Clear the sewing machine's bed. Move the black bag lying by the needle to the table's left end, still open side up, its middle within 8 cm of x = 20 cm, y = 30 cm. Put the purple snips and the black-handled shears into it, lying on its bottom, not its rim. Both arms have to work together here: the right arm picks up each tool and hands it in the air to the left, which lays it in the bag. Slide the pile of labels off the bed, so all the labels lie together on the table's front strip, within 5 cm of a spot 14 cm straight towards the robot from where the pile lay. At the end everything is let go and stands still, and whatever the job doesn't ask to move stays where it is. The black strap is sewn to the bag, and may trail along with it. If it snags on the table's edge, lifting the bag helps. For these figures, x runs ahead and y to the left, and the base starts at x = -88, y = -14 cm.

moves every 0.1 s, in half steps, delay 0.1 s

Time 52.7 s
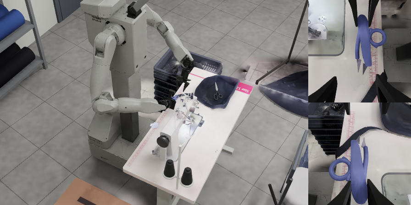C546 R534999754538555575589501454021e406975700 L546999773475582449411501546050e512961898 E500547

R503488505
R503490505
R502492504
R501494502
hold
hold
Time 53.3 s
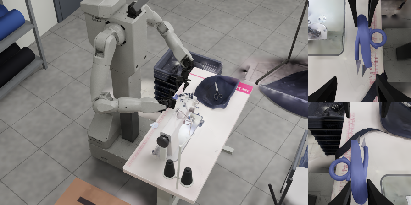C546 R534999754538555575589500455021e406975700 L546999773475582449411501546050e511961898 E500547

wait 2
L493508495500496500500
L486514490498492501500
L471530479499490503500
L461542473500486504500
L467540472499490503500
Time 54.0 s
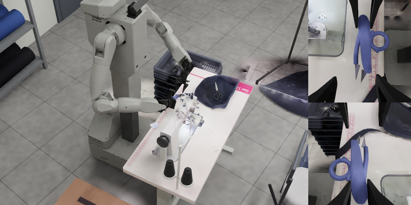C546 R534999754538554575589500455021e406975700 L543999770479582447408501539050e508963897 E500547

L475536477
L488524486498498501472
L498514492500498500472
L500504496500500500462
L500500496498500501472
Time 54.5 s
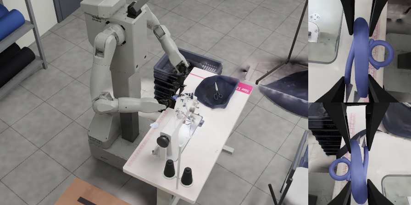C546 R534999755537555575589501455021e406975700 L540999767479582447407500536029e504967894 E500547

L498500496498500501473
L498500496500500500473
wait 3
R500500500499502498524
R501500502499502498524
R499500503500500500521
R496504502501498502505
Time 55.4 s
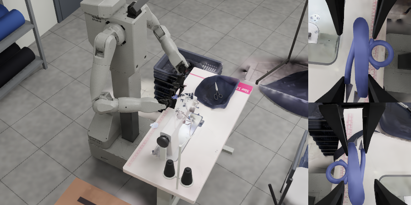C546 R535999754539554574589499454041e406975700 L540999767479582447407500537029e504967893 E500547

R497504499
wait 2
R499500498
R499498498
R493484486 L512500514
R487470475 L521498527
R482472469494502497500 L533498546
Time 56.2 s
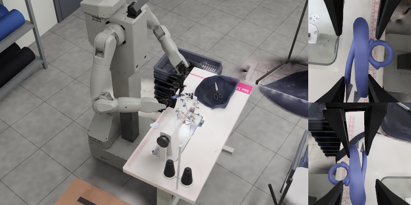C546 R534999755538553575589500455044e406975700 L540999767479582446407500537029e504967894 E500547

R474486464489502497500 L547498564
R471494470489500497500 L543502565
R469506471484500495493 L545504560
R468514469479502491493 L551504555
R465520471477502491495 L555504555
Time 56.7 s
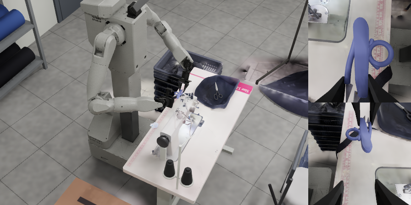C546 R529999747542558570589491454039e399971695 L551999780479582446407500537029e507961901 E500547

R461524473477502491493 L563504548
R462522475477502490493 L567506537
R460524476477502490500 L573506532
R471516483487500496500 L551498516
R472516485488500495493 L552498518
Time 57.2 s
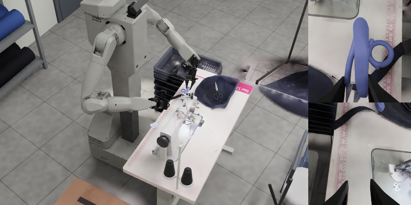C546 R521999740550567555586473456029e388965691 L567999790479582447407500536029e512958902 E500547

R471518479482500491493 L559502523499498498490
R466520477477502490500 L571506528
R469520484485500497500 L552500518
R470518486487500496493 L551498516
R471518479482502491493 L558500520
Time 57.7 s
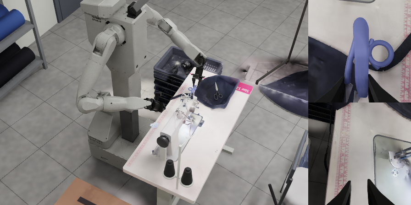C546 R516999736554570546583462459021e382961689 L578999795480582447406500535029e516957901 E500547

R466520475478502489500 L575504527
R468520485487500498500 L553500515
R470518486486500498495 L552498513499498498490
R471516479480502492495 L557500515
R466518475478502489500 L568508523
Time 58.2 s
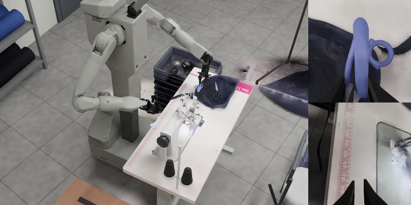C546 R511999731561572534579450465010e376957687 L591999801480582447406500535029e521955898 E500547

R467520488487500498500 L549500513
R469522484484500495493 L550498510497498499490
R475520477479502490493 L552500513
R472522476477502491500 L557506518
R472520490487500498500 L536498508
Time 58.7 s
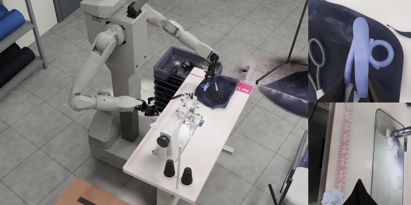C546 R505999725568571520573437474000e371954687 L606999807480582446406500534029e526955892 E500547

R483520489484502495500 L523496501
R490522480477502490500 L515500499
R489524483479502490500 L512504501
R486524490484502495500 L507500501
R490520489484502495500
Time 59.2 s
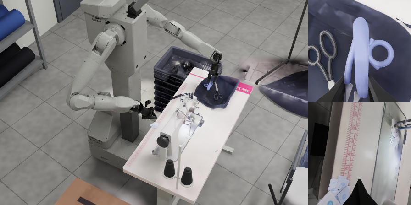C546 R502999722572569509569430483000e368952687 L610999808481582446406500534029e529955890 E500547

R494516489486502494500
R496516493487502493500
R495514496491502496500
R494514497491502496500
R496514493488500495500
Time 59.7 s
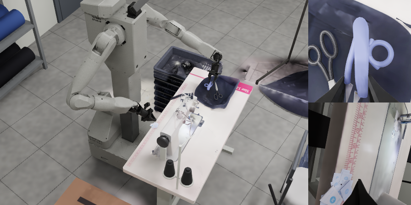C546 R502999719576565500565424490000e367953689 L610999808481582446406500534029e529955889 E500547

R495512496492500497500
R496508500
hold
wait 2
R500510500 L499516498
R502520499 L499530498
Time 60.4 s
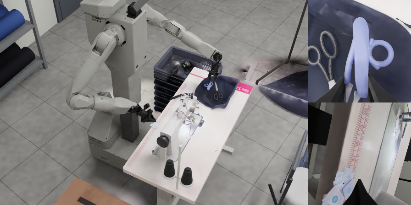C546 R501999718577563497563423494000e367955690 L610999808481582445406501534029e529955888 E500547

R504534500 L499554498503498501490
R505540502501500502500 L496570497
R504534500 L498566496
R501524497 L497554495
R492524497 L503534496
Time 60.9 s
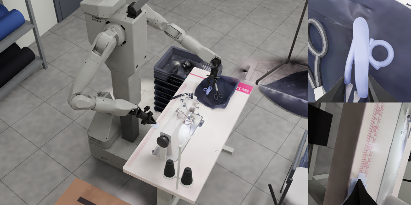C546 R502999719578562497562422494000e369957693 L609999808480582447406499534029e529958884 E500547

R487524498 L505520497
R490522494499500507500 L504508500500500500519
R492522489499500507500 L504502500499500498519
R494522480500500509500 L503480501499500498516
R496522475500500509500 L499464503
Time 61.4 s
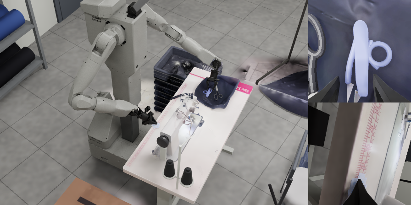C546 R504999718580560498560420495000e370958693 L610999807480582446406500534045e529959882 E500547

R495520478500502509500 L499442503
R490520480500502509500 L503428514
R490518485499502507500 L502442517
R487496489499502507500 L482444534503498501509
R487474489501502506500 L460438548503498501509
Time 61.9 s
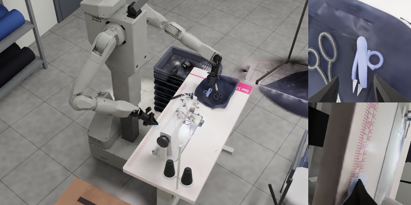C546 R505999717579562498562422494000e370956691 L610999806482581445406501533049e527955891 E500547

R473452483 L436440572503500501516
R464438474 L437448582504500500511
R472462481 L455472562505500502506
R467470479 L462482549505500502509
R461460473 L465476536501500502509
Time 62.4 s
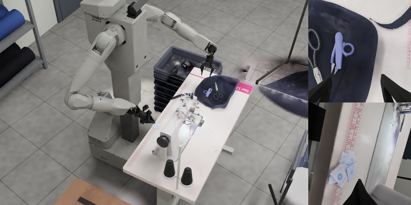C546 R499999712577564497563423494000e365948685 L599999819481582446406500534065e521947908 E500547

R460458480 L465474532500500500505
R459466474 L482492530
R465470475 L493500517
R468474483 L497502508
R475476490 L500502504
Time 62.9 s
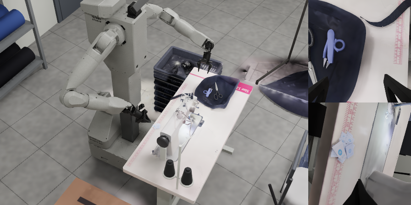C546 R491999707577564498564423493000e361937678 L594999824481582446406500534071e518942915 E500547

R478482489 L499500503
R486488491
R490492494
R492490493
R490488494
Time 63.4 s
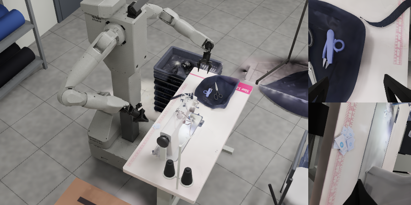C546 R488999705577564498564423493000e359930674 L593999824481582446406500534071e517942915 E500547

R489488492
R489488492
R492488493
R494494497
R496498497
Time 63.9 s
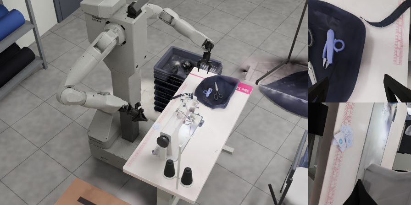C546 R486999704577564498564423493000e359926672 L593999824481582446406500534071e517942915 E500547

hold
hold
hold
hold
hold
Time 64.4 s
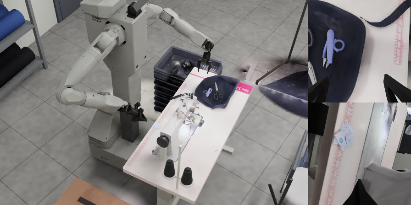C546 R485999704577564498564423493000e359926672 L593999824481582446406500534072e517942915 E500547

hold
hold
hold
hold
hold
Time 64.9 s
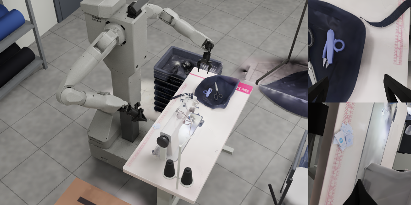C546 R485999704577564498564423493000e359926672 L593999824481582446406500534072e517942915 E500547

hold
hold
hold
hold
hold
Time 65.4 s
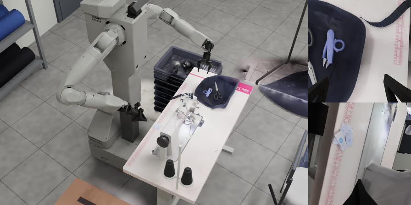C546 R485999704577564498564423493000e359926672 L593999824481582446406500534072e517942915 E500547

done
